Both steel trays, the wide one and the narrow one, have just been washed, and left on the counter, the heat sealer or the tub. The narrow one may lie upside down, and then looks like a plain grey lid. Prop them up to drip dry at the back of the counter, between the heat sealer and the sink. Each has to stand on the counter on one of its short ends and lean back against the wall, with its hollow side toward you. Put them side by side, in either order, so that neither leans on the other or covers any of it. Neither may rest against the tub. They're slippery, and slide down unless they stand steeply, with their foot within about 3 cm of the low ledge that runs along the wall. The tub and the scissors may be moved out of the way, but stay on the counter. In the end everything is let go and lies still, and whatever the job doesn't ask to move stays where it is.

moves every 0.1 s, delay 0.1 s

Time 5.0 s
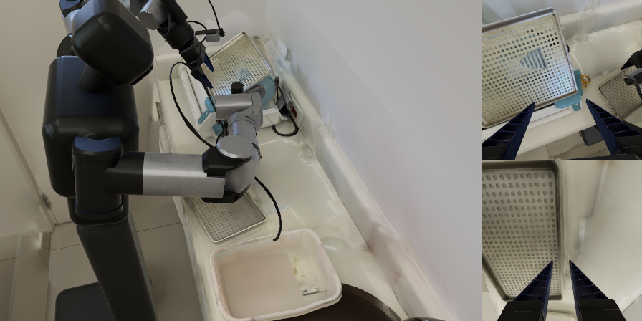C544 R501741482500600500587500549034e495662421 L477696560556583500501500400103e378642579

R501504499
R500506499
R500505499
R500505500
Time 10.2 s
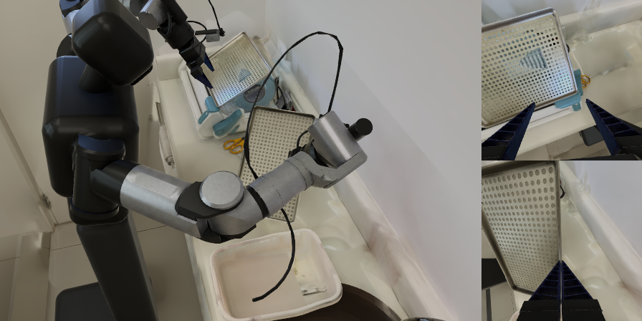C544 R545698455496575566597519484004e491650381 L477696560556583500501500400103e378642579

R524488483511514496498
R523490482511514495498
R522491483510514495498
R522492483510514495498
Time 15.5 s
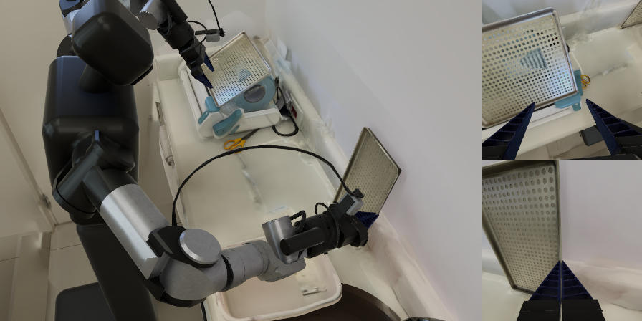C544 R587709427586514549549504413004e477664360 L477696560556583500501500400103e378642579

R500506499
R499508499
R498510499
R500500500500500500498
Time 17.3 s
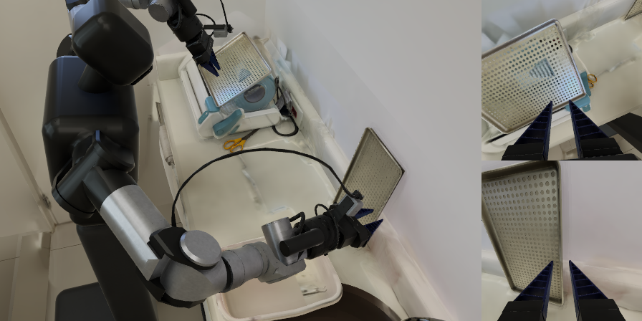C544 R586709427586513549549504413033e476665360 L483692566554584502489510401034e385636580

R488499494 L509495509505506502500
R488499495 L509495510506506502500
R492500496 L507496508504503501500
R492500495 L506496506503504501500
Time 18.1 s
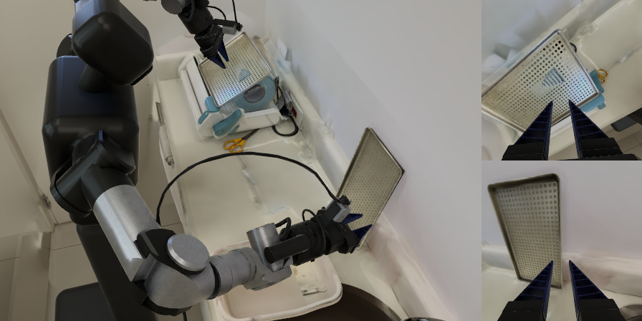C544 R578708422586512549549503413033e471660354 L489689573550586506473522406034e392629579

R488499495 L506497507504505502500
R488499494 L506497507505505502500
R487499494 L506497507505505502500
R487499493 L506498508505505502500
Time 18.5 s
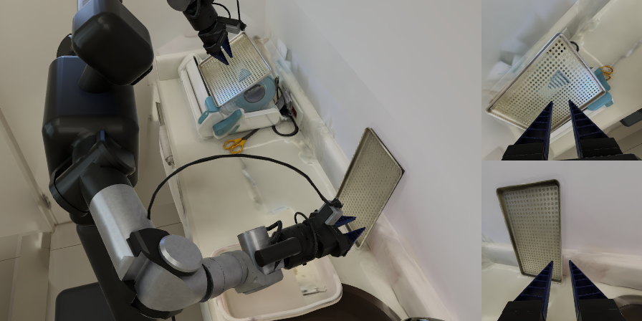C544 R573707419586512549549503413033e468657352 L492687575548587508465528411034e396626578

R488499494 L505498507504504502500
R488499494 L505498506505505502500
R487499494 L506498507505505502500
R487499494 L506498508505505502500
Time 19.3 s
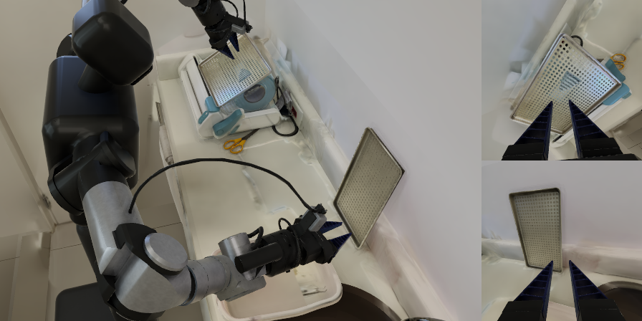C544 R564706414586512549549504413033e462651348 L497685581545588514450538422034e402622576

L509497511508508503500
L506499506505505502500
L506499506505505502500
L508498509507507502500
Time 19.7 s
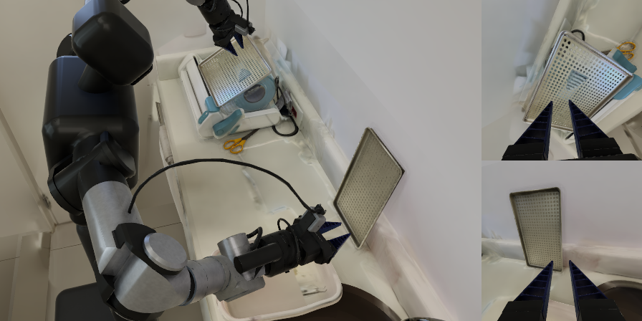C544 R564706414586512549549504413033e462651348 L500684584543588517441543431034e406620575

L510497511507508502500
L509499511507508503500
L509500510507507503500
L508500509507507503500
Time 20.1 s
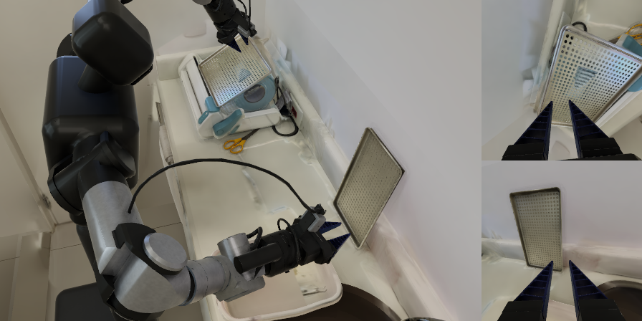C544 R564706414586512549549504413033e462651348 L504683588543588522432547444034e410618573

L506500507505505502500
L506500506504504501500
L506501506505505502500
L505502506505505502500
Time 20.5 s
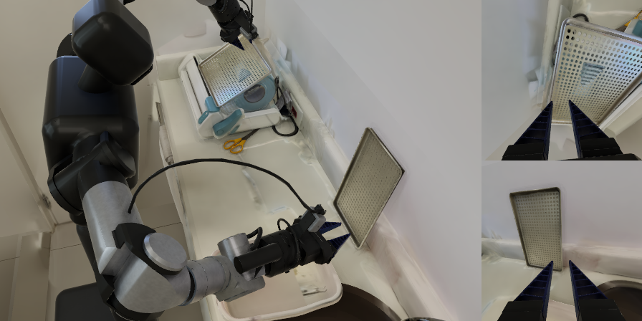C544 R564706414586513549549504413033e462651348 L506682590542587525426549453034e413617572

L505502506504504501500
L505502506504504501500
L504501504503504502500
L503502503503503502500
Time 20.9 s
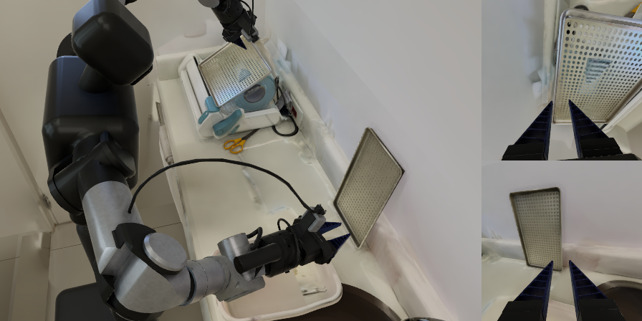C544 R564706414586513549549504413033e462651348 L508683592542587527423550461034e415617572

L503502504502502501500
L503503503502502501500
L502503503502502501500
L502503502502502501500
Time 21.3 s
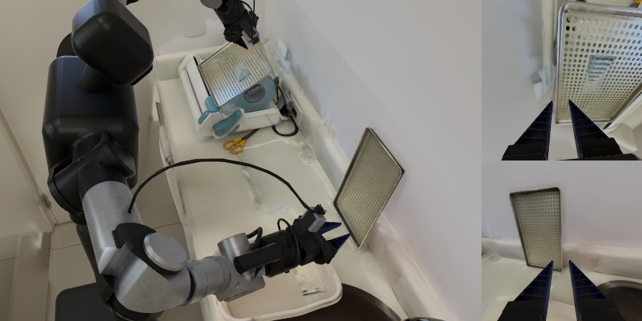C544 R564706414586513549549504413033e462651348 L510683593542586528421550465034e416617571

L502503503502502500500
L503502503502502500500
L502503502502502501500
L502503503
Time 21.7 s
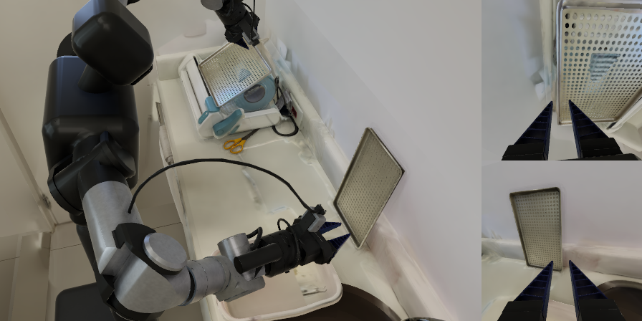C544 R564706414586513549549504413033e462651348 L511684594542586529420550468034e417617571

L502503503502502501500
L502503503502502501500
L503502502502502501500
L503502502502502501500
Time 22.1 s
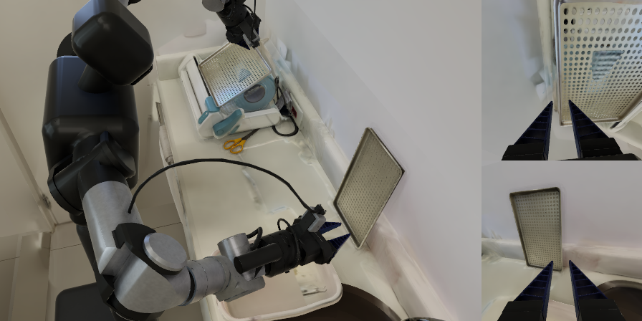C544 R564706414586513549549504413033e462651348 L512685595542586530418550472034e418617571

L501502502
L500501501
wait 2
L501502500
L502503500
L503503500
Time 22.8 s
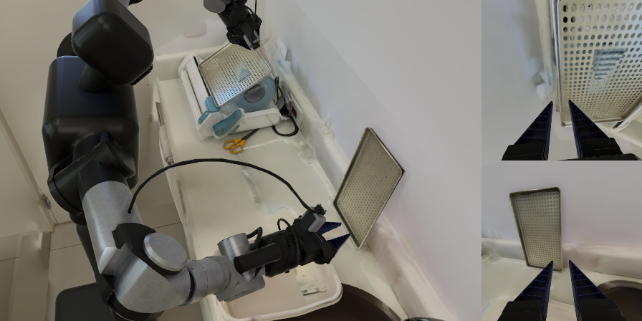C544 R564706414586513549549504413033e462651348 L512686596542585531418550473034e419617571

L503503500499500499500
L502503500
L501503501
L501503501
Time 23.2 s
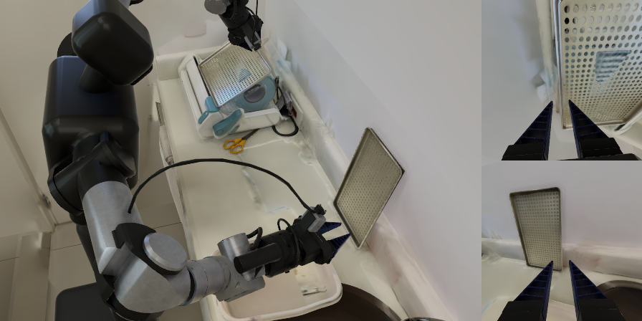C544 R564706414586513549549504413033e462651348 L513687596543585530418551473034e419618571

L502504501
L501503501
L501502501
L501503501
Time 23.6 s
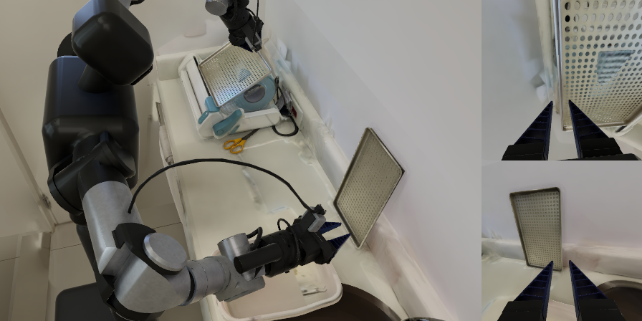C544 R564706414586513549549504413033e462651348 L514688596543585530418551473034e420618571

L502504501
L501504501
L501503501
L502503501
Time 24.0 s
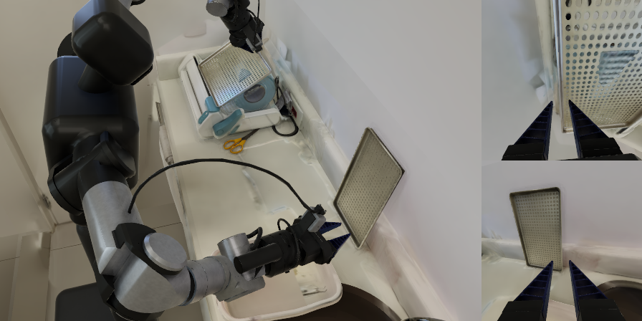C544 R564706414586513549549504413033e462651348 L514689597543585530418551473034e421618570

L502504501
L501504501
L501502501
hold
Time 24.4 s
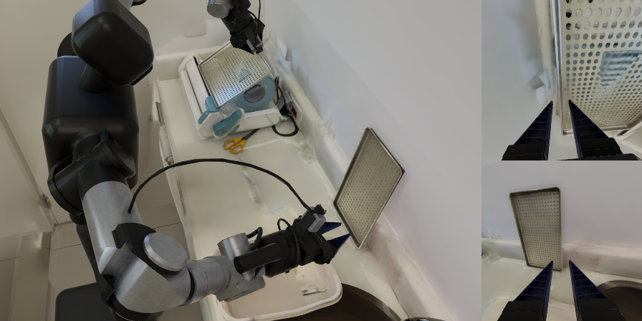C544 R564706414586513549549504413033e462651348 L515690597543585530418551473034e421619570

hold
hold
hold
L500501499500501500467
L500501499500500500467
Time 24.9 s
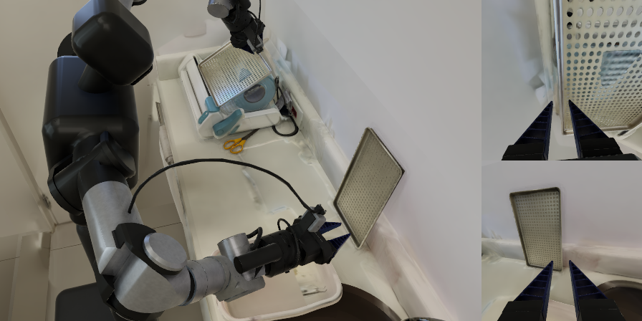C544 R564706414586513549549504413033e462651348 L515690597543585530418551473020e422619570

L499500500500500500481
L500500501500500500493
L500500500500500500493
L500500500500500500493
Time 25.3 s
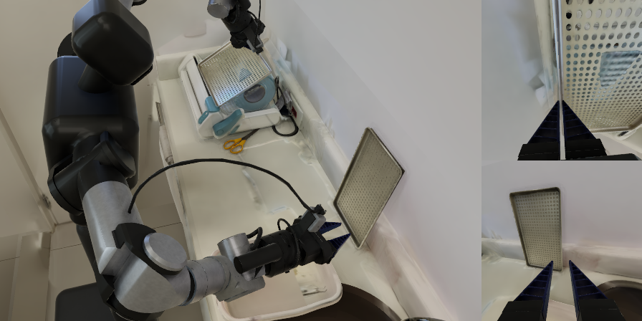C544 R564706414586513549549504413033e462651348 L515691597543585530418551473008e421619570

hold
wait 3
L493491498
L487481496
L484477495
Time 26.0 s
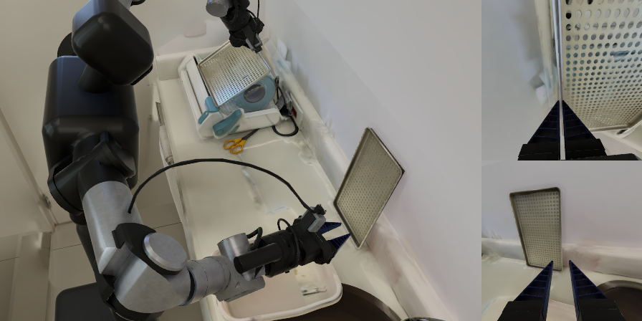C544 R564706414586513549549504413033e462651348 L513687596543585530418551473007e419618571

L484478495
L483477494
L483475494
L486469493498498500496
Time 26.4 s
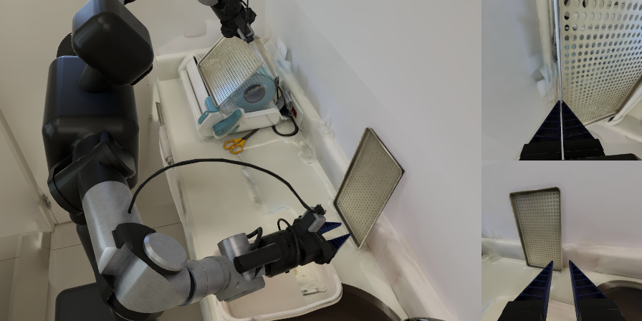C544 R564706414586513549549504413033e462651348 L505678595542586530418550473005e413617572

L489463491495497500496
L496474495496498499496
L501489499
hold
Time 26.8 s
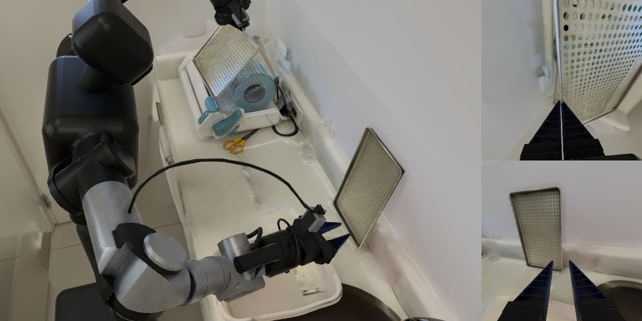C544 R564706414586513549549504413033e462651348 L503669593541587527419549468005e410615572

hold
hold
L504491494494497500496
L508482489487493500496
L512482490488493499496
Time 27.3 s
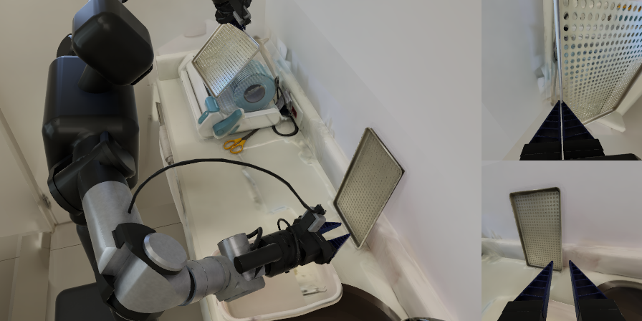C544 R564706414586513549549504413033e462651348 L504665590539590521420544460005e413614570

L510489493491494498496
L509493493492494499496
L508494493493495499496
L509495492493495499496
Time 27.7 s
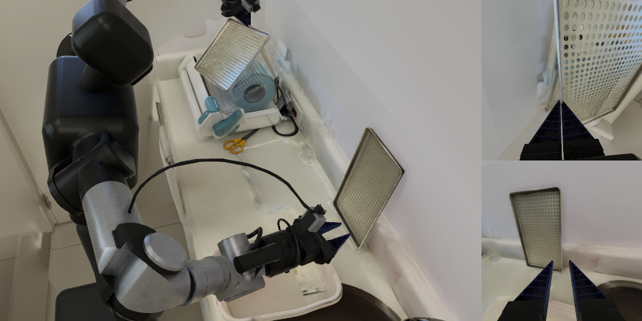C544 R564706414586513549549504413033e462651348 L508662586540591513424540449005e419612567

L509496491492495498496
L511496490492495498496
L510496492493495498496
L509497491493496498496
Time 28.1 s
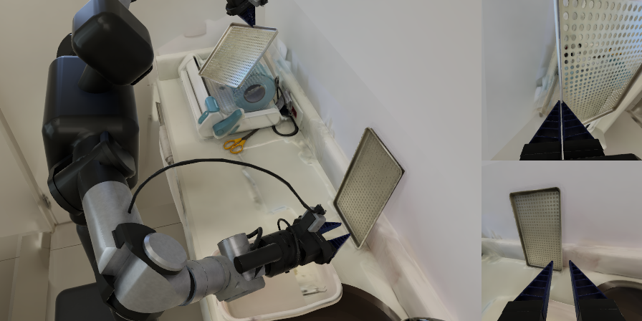C544 R564706414586513549549504413033e462651348 L512661582541591505429536439005e423612565

L509498491493496497496e507506501
L511498490493495497496e507507501
L510498489492495498496
L510499489492496497496
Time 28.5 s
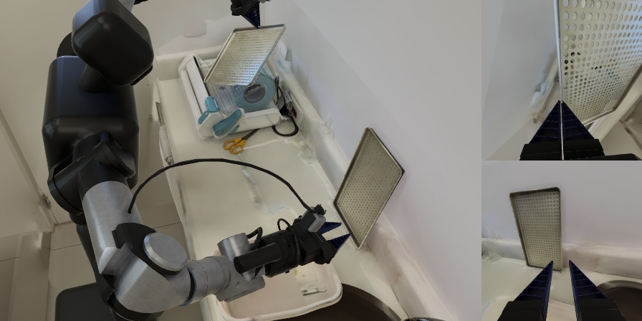C544 R564706414586513549549504413033e462651348 L516660578544590499435531431005e425614565

L510500489493496497496
L510500490493495497496
L511500489493495496496
L507500493496497497496
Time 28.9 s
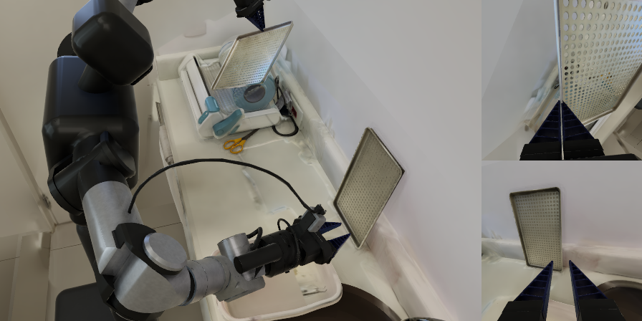C544 R564706414586513549549504413033e462651348 L520660574548587493441526424005e427615565

L505501493496498498496
L508501491494496497496
L510502489494496496496
L509502489494496495496
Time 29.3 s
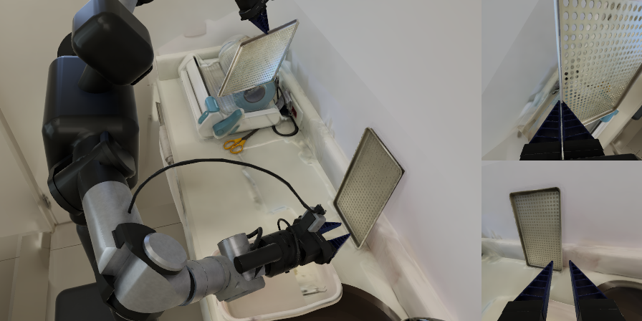C544 R564706414586513549549504413033e462651348 L523661570552585490446523419005e426615566

L506501492495497497496
L506502492496497497496
L509503490495496496496
L508504489494497496496
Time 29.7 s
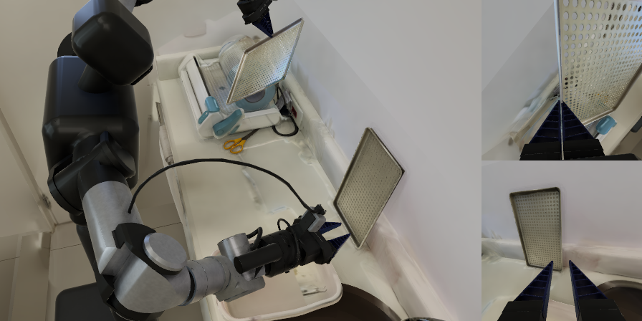C544 R564706414586513549549504413033e462651348 L526662567557581487451520415005e425616567

L508504489494496496496
L507503491496496496496
L507504491496497496496
L507505491495497496496
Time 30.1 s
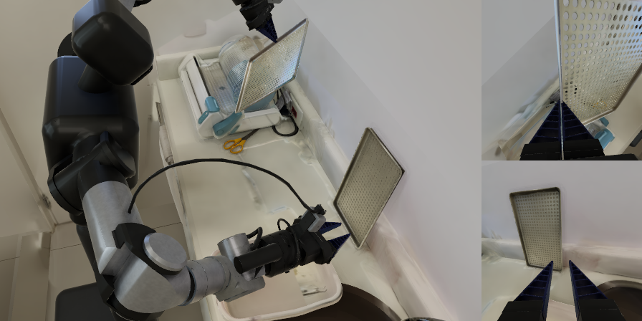C544 R564706414586513549549504413033e462651348 L530664563562576484457517411005e423617569

L508506490495497496496
L508507490496496496496
L507506491496496496496
L507506490496497496496
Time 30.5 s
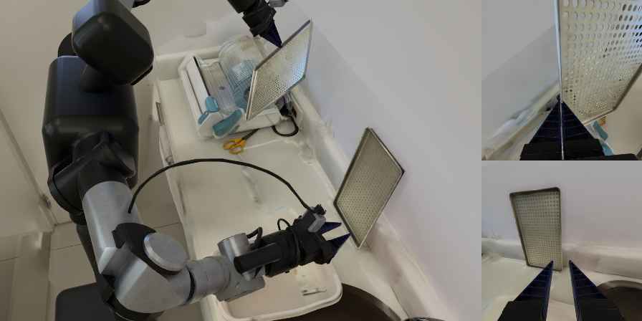C544 R564706414586513549549504413033e462651348 L533666558568572483462514408005e422618570

L508507491496497495496
L507508490496497495496
L507508491496496496496
L507507490496496496496
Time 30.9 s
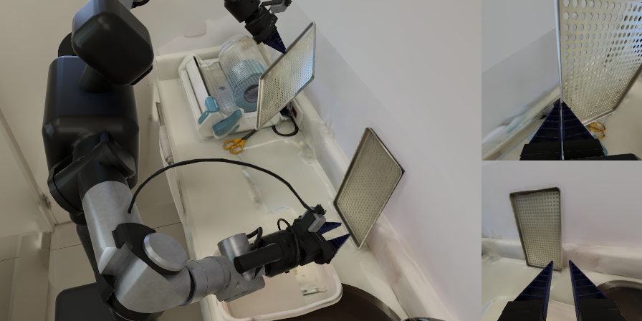C544 R564706414586513549549504413033e462651348 L536669555573566483468511406005e421619571

L505505492497498497496
L505505492497498497496
L508506492497497495496
L507508490497497495496
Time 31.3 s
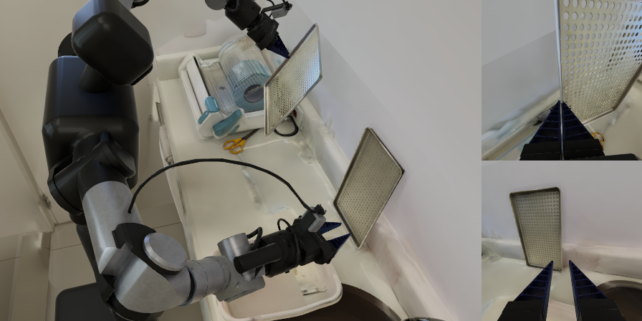C544 R564706414586513549549504413033e462651348 L539672552578561484473509404005e421619571

L507507489497497496496
L507507489497498496496
L506506490497498496496
L506507491498498496496
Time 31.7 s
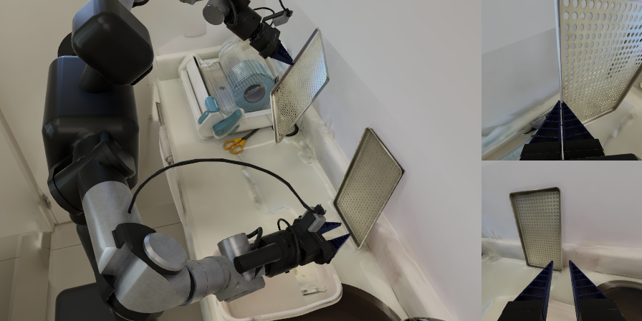C544 R564706414586513549549504413033e462651348 L542675548582556485478506403005e423618570

L507507490498498495496
L507508489498497495497
L506509490498498496496e507507501
L507509488498498495497e506518508
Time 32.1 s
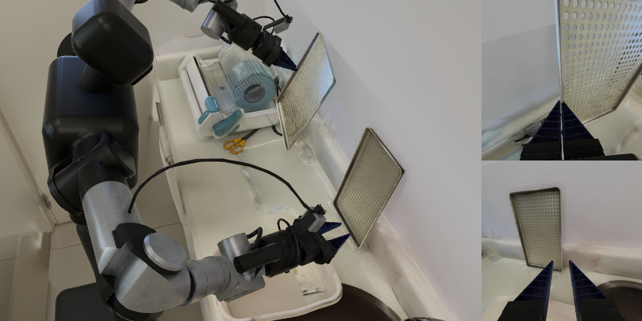C544 R564706414586513549549504413033e462651348 L545678545586550487482505402005e425618568

L507509490497497495497
L503505493497499497497
L503505494498499498496
L506506494498497496496
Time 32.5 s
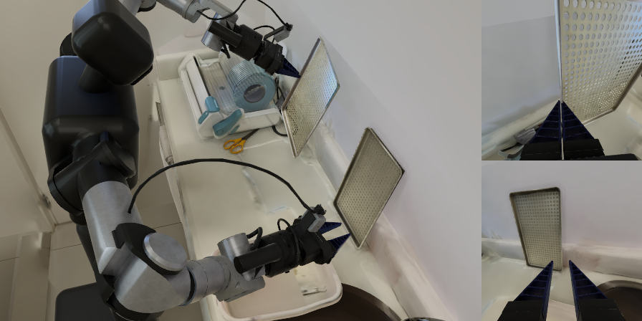C544 R564706414586513549549504413033e462651348 L547681543589545489486503401005e428625571

L506510490498497495496
L506511490497498496496
L506511490497498496497
L506510492498497495496
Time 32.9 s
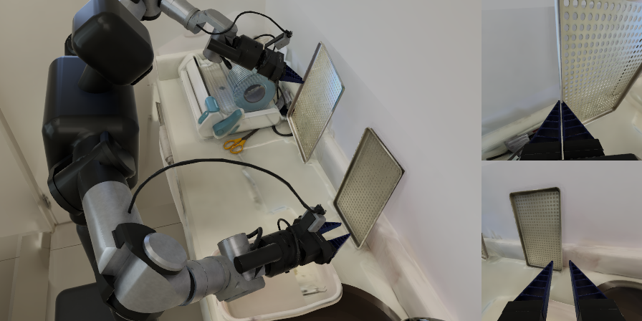C544 R564706414586513549549504413033e462651348 L550685539592538491490501400005e430632572

L503508493498498497497
L503508494499498498497
L505508495499498496497
L504512494498498496496
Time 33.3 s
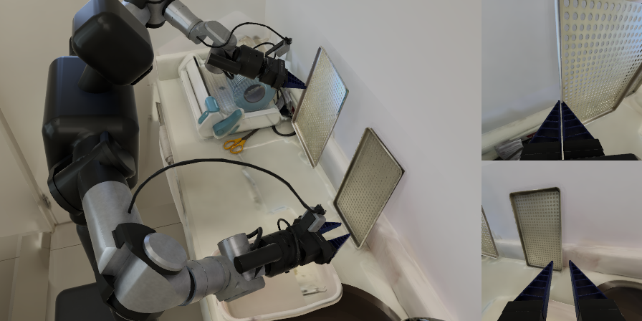C544 R564706414586513549549504413033e462651348 L552689537594533494493500400005e433639573

L504512496498498497497
L504510495499498497497
L504508496499498497496
L503508497499498497496
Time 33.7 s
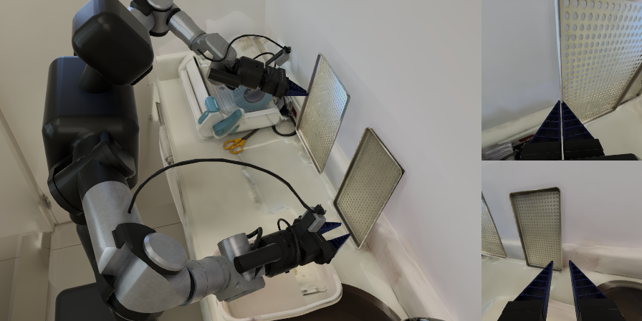C544 R564706414586513549549504413033e462651348 L554694535596529496496499400005e436645572

L503507498499498497497
L502504498
L502503499
L503502501
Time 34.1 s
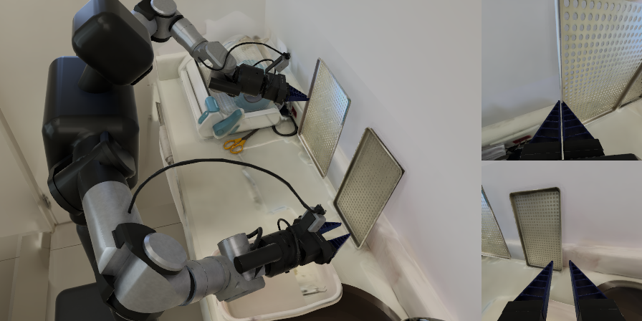C544 R564706414586513549549504413033e462651348 L554697534596526497498499400005e438649571

L503504501499499500496
L503504500
L502503499
L502502500
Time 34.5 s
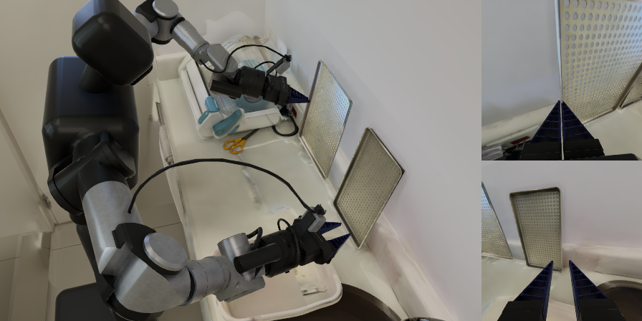C544 R564706414586513549549504413033e462651348 L555699534596527498498498400005e439650571

L502502500499500500497
L502502500
L502502500
L502501500
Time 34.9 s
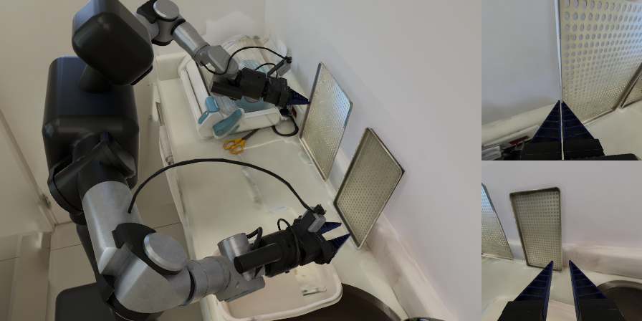C544 R564706414586513549549504413033e462651348 L556701535596527498498497400005e439651571

L502501500500500501497
L502501499
L502501499
L502502499
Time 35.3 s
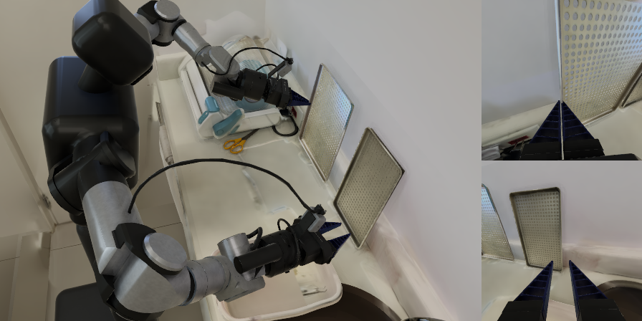C544 R564706414586513549549504413033e462651348 L556702535596528498498498400005e440651570

L502503500
L502503500
L501502500
hold
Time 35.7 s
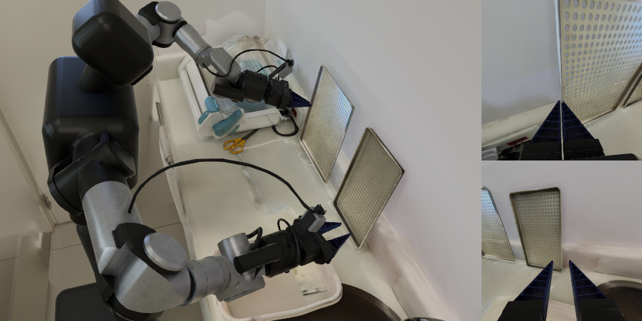C544 R564706414586513549549504413033e462651348 L557704535596528498498498400005e440652570

hold
L501498499
L501498499
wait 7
L500501501
L501503501499500501497
L501505501
